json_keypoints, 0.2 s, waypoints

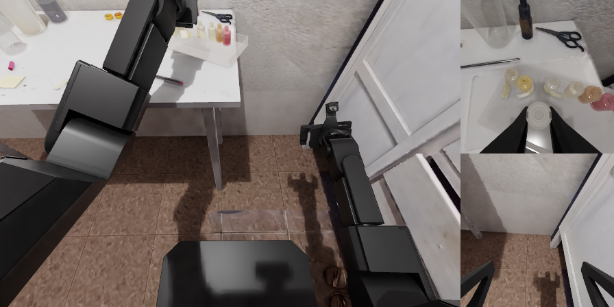R 614 -281 -178, 85 -10 -51, -2 -99 16, 99. L 780 138 73, 74 -8 -66, -11 -99 0, 24. Base. Camera 217 22 321, 51 0 -86, -1 -100 0
{"right": {"points": [512.0, -269.1, -116.8, 615.4, -221.7, -187.7, 613.4, -339.6, -168.9]}, "left": {"points": [691.1, 148.1, 152.1, 778.0, 116.4, 72.6, 782.8, 160.1, 72.6]}, "base": [0.0, 0.0, 0.000]}

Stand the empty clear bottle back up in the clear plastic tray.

{"right": {"points": [512.0, -269.0, -116.9, 615.3, -221.7, -187.9, 613.2, -339.6, -169.1]}, "left": {"points": [691.2, 143.1, 151.7, 778.9, 118.2, 72.3, 782.3, 148.2, 72.3]}}
